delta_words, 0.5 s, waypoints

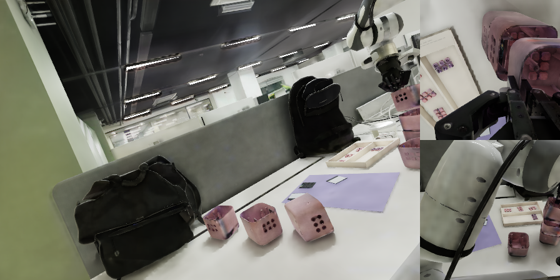R 786 175 880, -18 95 -26, 13 -24 -96, 4. Camera 399, -3 7 100, 93 36 0

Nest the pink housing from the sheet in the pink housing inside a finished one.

R right 13 down 20 away 17 cw 1 tipright 1 close 4
